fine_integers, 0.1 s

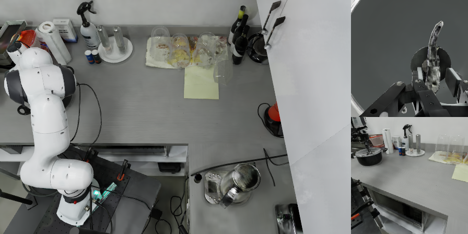R 423 477 111, 0 0 -100, 37 93 0, 35. Camera -71 -490 1360, 42 16 -89, 36 -93 0
42325,47674,11147,5855,30822,40,3535

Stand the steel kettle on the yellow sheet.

42085,47474,11093,5863,30864,-43,6206
